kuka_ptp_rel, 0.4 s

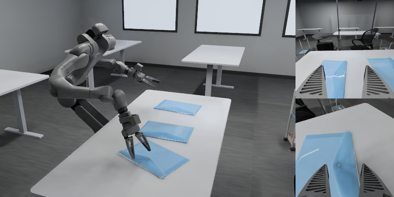R joints -66 -72 0 -116 112 -25 -60, 503 -460 48, 52 -25 -81, -46 -89 -2, 102. L joints 128 -2 -9 -164 -5 16 -5, 343 265 213, 94 1 -34, 0 -100 -3, 119. Camera 982 -1666 838, -32 88 -34, 94 34 0

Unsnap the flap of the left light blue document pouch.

R: PTP_REL {A1 2.68, A2 0.89, A3 -2.85, A4 1.89, A5 -1.34, A6 -0.42, A7 1.01}
R: GRIP(103.1)
